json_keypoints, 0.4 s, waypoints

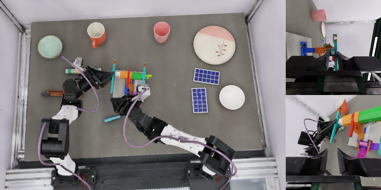R 307 86 198, 82 48 -30, 15 -70 -70, 33. L 424 108 180, 61 -79 -3, -1 -4 100, 28. Camera -14 -11 1441, 26 -1 -97, -5 -100 0
{"right": {"points": [208.5, 28.1, 234.4, 303.2, 104.3, 216.3, 311.1, 67.5, 179.4]}, "left": {"points": [351.1, 203.3, 184.2, 423.7, 106.9, 204.2, 424.0, 109.0, 156.7]}}

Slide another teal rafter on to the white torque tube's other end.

{"right": {"points": [208.3, 28.6, 234.6, 303.3, 104.6, 217.0, 311.1, 67.7, 179.7]}, "left": {"points": [351.6, 203.6, 184.8, 424.0, 107.0, 203.6, 423.8, 108.9, 157.2]}}
